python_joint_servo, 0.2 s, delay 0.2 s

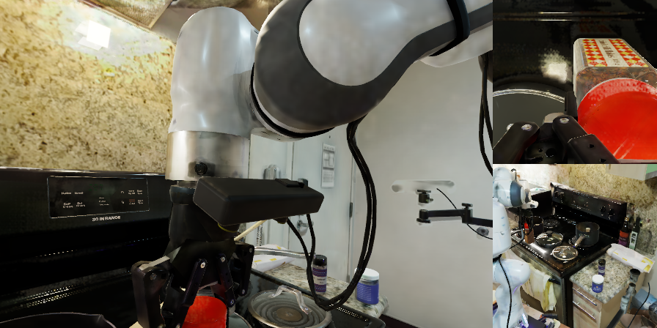R joints 19 8 12 -112 -2 120 50, 504 305 178, -1 1 -100, 27 96 1, 57. Camera 343 525 360, 46 -89 3, -89 -46 5
arm.servo_j([0.335, 0.138, 0.214, -1.948, -0.026, 2.092, 0.870])
arm.gripper.move(0.057)

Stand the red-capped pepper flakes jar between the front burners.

arm.servo_j([0.339, 0.136, 0.218, -1.971, -0.034, 2.119, 0.881])
arm.gripper.move(0.017)
